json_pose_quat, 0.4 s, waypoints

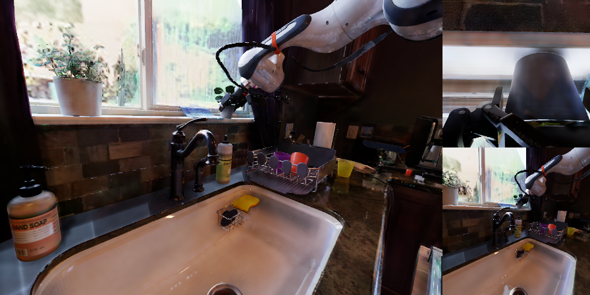R 832 -18 312, 70 10 -70, -14 99 0, 88. Camera 131 565 315, 76 -62 -21, -62 -78 6
{"arm": {"position": [0.832, -0.018, 0.312], "rotation": [0.385, -0.067, 0.920, 0.026], "gripper": 0.088}}

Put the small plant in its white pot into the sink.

{"arm": {"position": [0.830, -0.020, 0.311], "rotation": [0.377, -0.063, 0.924, 0.026]}}
